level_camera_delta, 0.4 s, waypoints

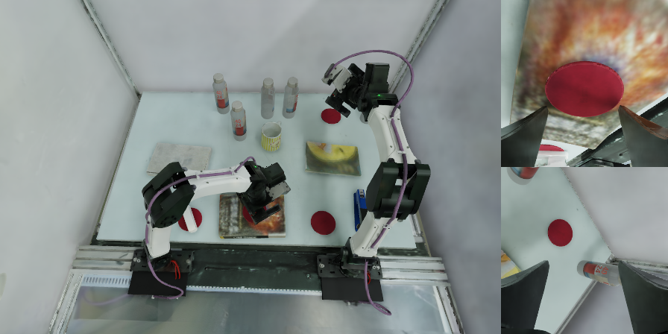R 306 694 686, -25 53 81, 55 -60 57, 87. L -26 916 353, 8 100 5, 49 0 -87, 87. Camera 950, -3 86 50, 100 3 0

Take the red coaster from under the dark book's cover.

R500499500500500500501 L500510500499500501500
